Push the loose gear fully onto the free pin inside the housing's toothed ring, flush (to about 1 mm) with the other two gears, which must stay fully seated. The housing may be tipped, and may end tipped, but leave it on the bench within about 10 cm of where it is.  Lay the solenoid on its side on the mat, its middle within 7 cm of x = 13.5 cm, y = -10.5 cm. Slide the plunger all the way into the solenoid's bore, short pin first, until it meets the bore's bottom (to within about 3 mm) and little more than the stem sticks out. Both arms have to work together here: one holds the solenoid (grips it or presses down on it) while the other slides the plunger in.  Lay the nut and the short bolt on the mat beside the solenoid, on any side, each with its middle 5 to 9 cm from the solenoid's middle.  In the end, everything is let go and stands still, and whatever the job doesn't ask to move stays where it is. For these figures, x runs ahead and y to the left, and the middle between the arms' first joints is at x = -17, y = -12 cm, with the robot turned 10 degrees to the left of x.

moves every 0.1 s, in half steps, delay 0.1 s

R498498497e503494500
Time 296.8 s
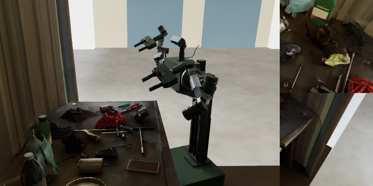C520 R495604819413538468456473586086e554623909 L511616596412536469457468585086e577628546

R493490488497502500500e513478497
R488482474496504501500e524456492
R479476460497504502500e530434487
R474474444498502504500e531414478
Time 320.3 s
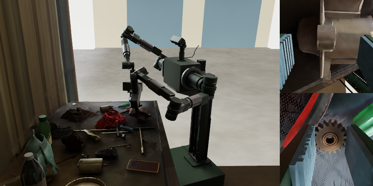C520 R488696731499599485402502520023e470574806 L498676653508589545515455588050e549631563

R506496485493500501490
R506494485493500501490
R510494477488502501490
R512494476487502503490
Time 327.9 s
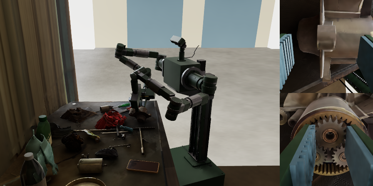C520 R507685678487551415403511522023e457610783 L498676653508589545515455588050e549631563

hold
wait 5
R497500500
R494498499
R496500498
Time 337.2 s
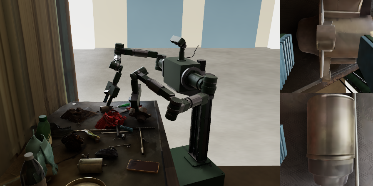C520 R438690701460590484458497591068e454611794 L498676653508589545515455588050e549631563

R500526497507500502500
R500524500505500504500
R500524500
R498526501
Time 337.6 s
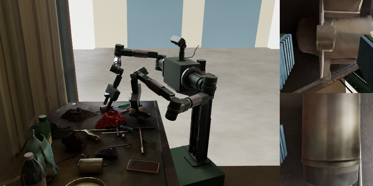C520 R437695701458590488458492590068e455613790 L498676653508589545515455588050e549631563

R500520503
R501516502
R500516500
R500508500500500500462
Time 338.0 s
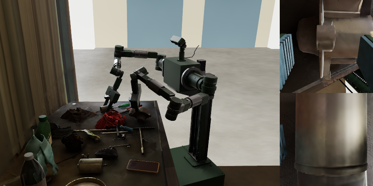C520 R437699701458590489458492590068e454615790 L498676653508589545515455588050e549631563

R500502500500500500462
R500500500500500500478
R500500500500500500478
R502500499500500500478
R500488500
R500476500
R500472500
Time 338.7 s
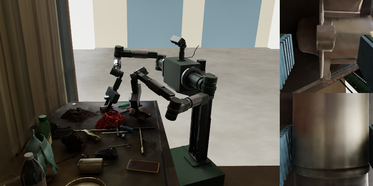C520 R437699702459590489458492590052e454615790 L498676653508589545515455588050e549631563

R499470498
R499478498
R500480500
R498474501
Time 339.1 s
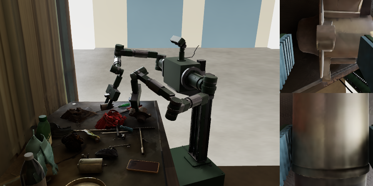C520 R438695702459591489458492590052e455613790 L498676653508589545515455588050e549631563

R498470501
R500472500
R499480498
R498490501
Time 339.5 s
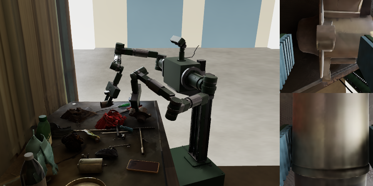C520 R438689702459591489458492590052e455610791 L498676653508589545515455588050e549631563

hold
hold
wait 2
R512502496500494500490e500500500
R543504487500478497490e498500504
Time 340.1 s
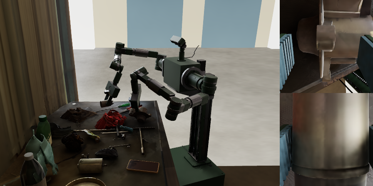C520 R438689702459591489457491590052e455609791 L498676653508589545515455588050e549631563

R585508479501458494490e497500510
R622510478499440493490e498500514
R651508486499428493490e496500518
R674506502499420493490e496500518
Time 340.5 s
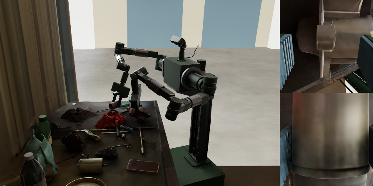C520 R459690698469592476427493568052e455609793 L498676653508589545515455588050e549631563

R683504518497418492490e496498521
R679500536495420494490e496498521
R665496549494426495490e498500520
R640496553495438496490e497500515
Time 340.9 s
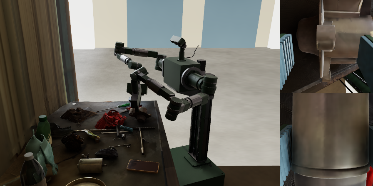C520 R499691704494592462401499512052e454609797 L498676653508589545515455588050e549631563

R605498548496454498490e499500508
R560498529496474498490e499500506
R521498511499492498490e501500504
hold
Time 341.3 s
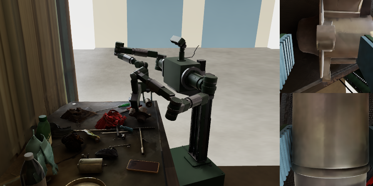C520 R518690712507591459402500483052e454609799 L498676653508589545515455588050e549631563

hold
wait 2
R502510499
R500518500
R500518500
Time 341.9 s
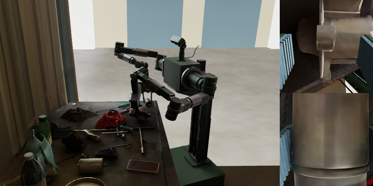C520 R517691712507591459402500482052e454609799 L498676653508589545515455588050e549631563

R500512500
R500510500
R500514500
R502514499
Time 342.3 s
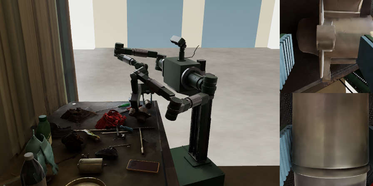C520 R517694712507591459402500482052e454611798 L498676653508589545515455588050e549631563

R503512500
R501508502
R500508500
R500508500
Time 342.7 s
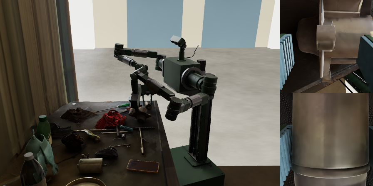C520 R517696712507591459402500483052e453612798 L498676653508589545515455588050e549631563

R500508500
R500508500
R501508502
R502506499
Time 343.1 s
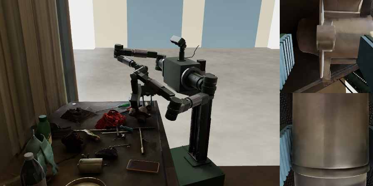C520 R517698712507591459402500482052e453614798 L498676653508589545515455588050e549631563

R502506499
R501504502
R500504500
R500506500
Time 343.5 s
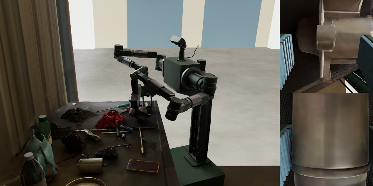C520 R517699712507591459402500482052e453614797 L498676653508589545515455588050e549631563

R501508502
R500506500
R500504500
R502504499
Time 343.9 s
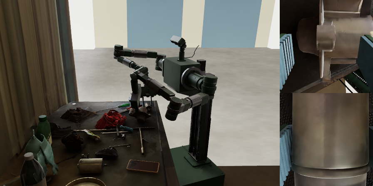C520 R517700712507591459402499483052e453615797 L498676653508589545515455588050e549631563

R502504499
R502504499
hold
hold
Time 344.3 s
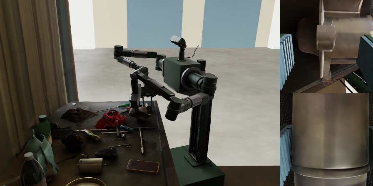C520 R517700711507591458402499482053e453616797 L498676653508589545515455588050e549631563

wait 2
L499502498499496498500e502498499
L497504492496488495500e500494500
L491506485493480491500e497488502
L486510478488470484500e495480506
L484512472484462482500e493476508
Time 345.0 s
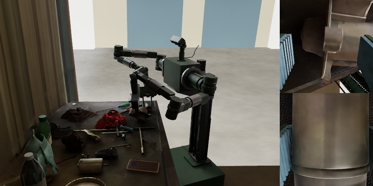C520 R517700711507591458402499482052e453616797 L497677650508590542502457590050e549629563

L481514466481456482500e495472506
L482514463481452482500e495470509
L481510459481450482500e495468509
L480508458479448483500e493468511
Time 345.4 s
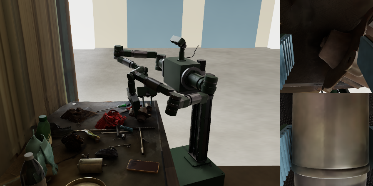C520 R517700711507591458402499482052e453616797 L494680644508594534470470590050e548624564

L481506456479450486500e494468512
L483506458480452488500e496470511
L485504461484458489500e497474510
L488502469487464493500e498478507
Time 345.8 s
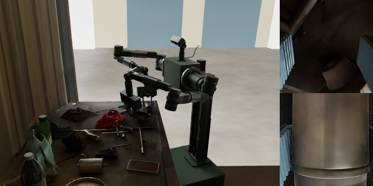C520 R517700711507591458402499482052e453616797 L490682633509597521431491572050e547617566

L492500476488472494500e498484507
L495500484493486498500e498490504
L498500494e500496500
hold
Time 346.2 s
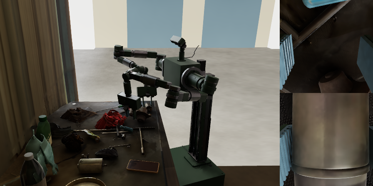C520 R517700711507591458402499482052e453616797 L488682629509598516421498561050e547614567

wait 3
L499502498499496498500e497498502
L495506494496488498500e496496505
L491512489492478496500e493494508
L488518481488470494500e491490512
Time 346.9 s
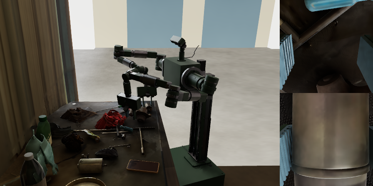C520 R517700711507591458402499482052e453616797 L488683628510599514416500555050e546613567

L486520475484462495500e490488513
L484522472482456496500e489486516
L483524468482452496500e489486516
L482524463479450499500e488484517
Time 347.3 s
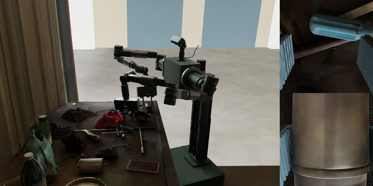C520 R517700711507591458402499482052e453616797 L484688622510599505404509526050e544611570

L482522461477450500500e488484520
L481520459478450502500e488484520
L484518459480452503500e489484519
L485514461481456505500e491486517
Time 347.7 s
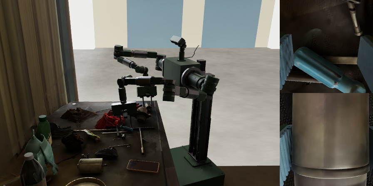C520 R517700711507591458402499482052e453616797 L481693614510599492402509485050e541608574

L487510464484460505500e491488515
L490508470485468504500e493490513
L492506476488476504500e493494511
L495504486494486502500e496496505
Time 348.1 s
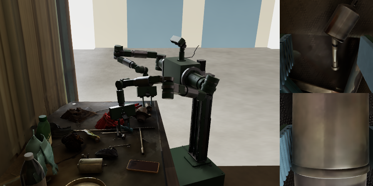C520 R517700711507591458402499482052e453616797 L478695606510598483409502458050e540605577

L499500496e498498504
hold
hold
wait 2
L495508506500500500465
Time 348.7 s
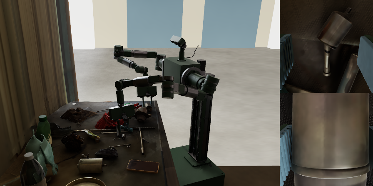C520 R517700711507591458402499482052e453616797 L477695605510598482411501455050e539605578

L491516515498500501465
L493514513500500500481
L494514512500500500495
L491518515e486494521
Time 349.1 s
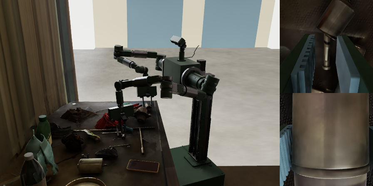C520 R517700711507591458402499482052e453616797 L476697608510598481411500454016e538605580

L493512511e490488520
L498514504
L498520501
L498518501
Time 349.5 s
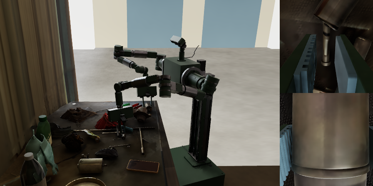C520 R517700711507591458402499482052e453616797 L475700609510598481411500454015e536605582

L500516503
L500516500e494492512
L500514500e495488514
L500510500
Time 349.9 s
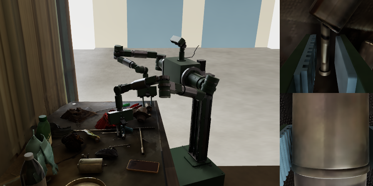C520 R517700711507591458402499482052e453616797 L475705609510598481411500454015e535606583

L500506500500500500485
L500502500500500500485
L500500500500500500492
L500500500500500500492
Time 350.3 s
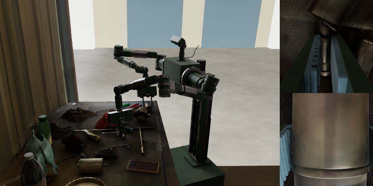C520 R517700711507591458402499482052e453616797 L474705609509598481411500454008e535605584

L500500500500500500492
L500488500
L500476500
L500472500
L500472500e503468513
L500472500e504464515
L499482498
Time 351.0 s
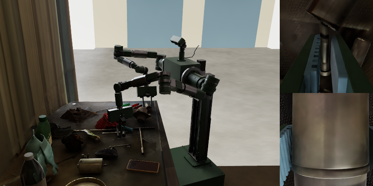C520 R517700711507591458402499482052e453616797 L475700609510598481411500454008e536601585

L498494501
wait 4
L500498503500502500492e500500500
L501492512502510499492e501496502
L504486525506522498492e503492500
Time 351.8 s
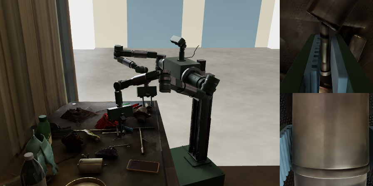C520 R517700711507591458402499482052e453616797 L474698610509598481411500455008e536599586

L504480538509532498492e504490499
L507474548509538498492e506488501
L510468555509546498492e507486502
L514462560510552500492e508482501
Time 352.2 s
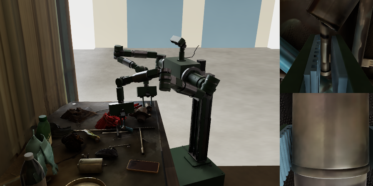C520 R517700711507591458402499482052e453616797 L475693618507599485402504480008e537596586

L517460565510558500492e508480501
L520456568510564500492e510482503
L523454568508566501492e510480503
L527454568507566502492e510480503
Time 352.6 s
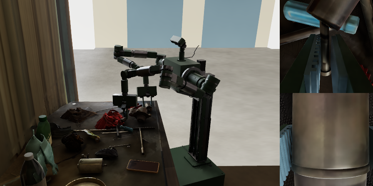C520 R517700711507591458402499482052e453616797 L479684633501600491404504528008e539592586

L531454567507566502492e511480501
L534456560505566504492e511480501
L536458556504566505492e511480501
L535460551502562503492e510482503
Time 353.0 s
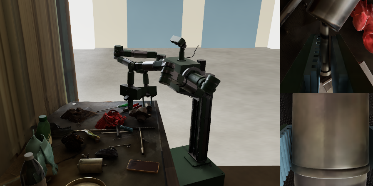C520 R517700711507591458402499482052e453616797 L487675647496600496430500572008e541588587

L533464545501556504492e510484503
L531468540501550504492e508486501
L527474532501542504492e507488499
L524480524499534506492e507490499
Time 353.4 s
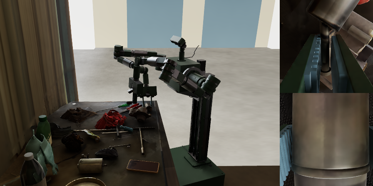C520 R517700711507591458402499482052e453616797 L493667656492600500466498594008e543585587

L518486517500526503492e506494501
L507490509500514500492e503496500
L502496503e500498500
hold
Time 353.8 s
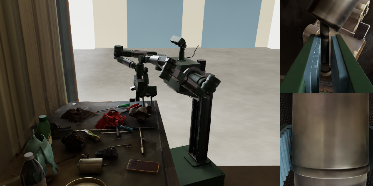C520 R517700711507591458402499482052e453616797 L497665659492600501481498598008e544584587

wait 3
L502504506500508503492e498502501
L504516522500524503492e491506507
L511530540498544504492e481514515
L518540557498560507492e473520518
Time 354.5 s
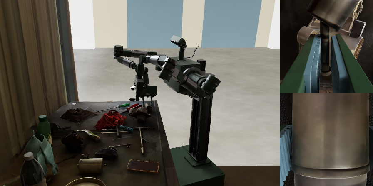C520 R517700711507591458402499482052e453616797 L498667663489599501495498600008e543584588

L525544569501572507492e470524520
L532546574502576509492e470526520
L538542572502574509492e472526522
L540536565502566509492e473524521
